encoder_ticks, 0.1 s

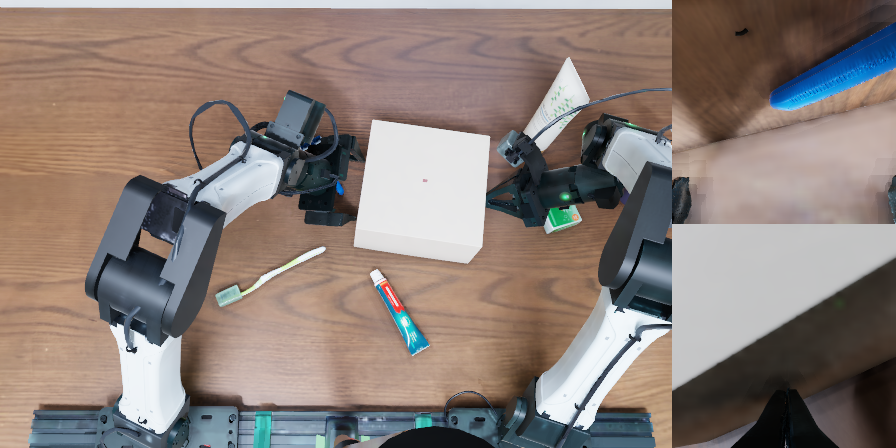R joints -17 123 77 -59 -49 -73, 355 -232 49, 7 77 -63, 77 -45 -46, 2. L joints -25 118 74 -20 33 -108, 376 -16 42, 10 -63 -77, 96 -14 24, 94. Camera 19 13 895, 33 0 -94, 1 -100 0
1849,3452,2929,1379,1490,1212,2,1760,3394,2886,1819,2418,821,94

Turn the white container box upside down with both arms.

1845,3439,2935,1361,1487,1193,17,1765,3386,2900,1807,2428,817,94
